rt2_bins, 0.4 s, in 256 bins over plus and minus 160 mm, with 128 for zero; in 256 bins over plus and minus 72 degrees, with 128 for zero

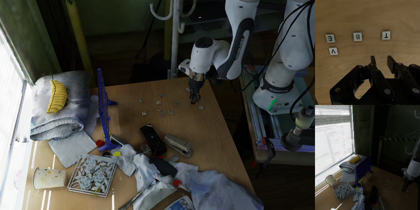R 360 12 52, 3 -1 -100, -17 99 -2, 32. Camera 483 876 1020, 4 -65 -76, -100 -6 0

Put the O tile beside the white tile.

0 172 122 117 128 128 125 162
